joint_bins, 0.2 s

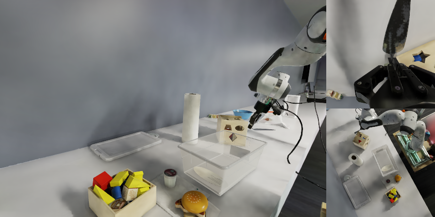R joints -38 16 -10 -116 31 142 -74, 465 -452 81, 36 2 -93, -6 100 -1, 9. Camera 135 594 359, 72 -67 -19, -67 -74 3

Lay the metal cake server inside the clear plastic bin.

129 128 127 128 129 128 127 1
